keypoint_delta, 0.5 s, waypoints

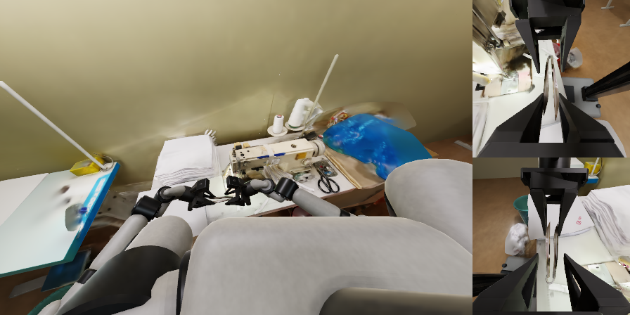R -49 533 253, -83 54 -10, -12 0 99, 43. L -111 536 248, 78 62 6, 7 1 -100, 25. Base. Camera 669, -1 74 68, 100 2 0

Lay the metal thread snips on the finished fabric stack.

R550500509500500498500500506 L493501501497502527499502477 B500500500
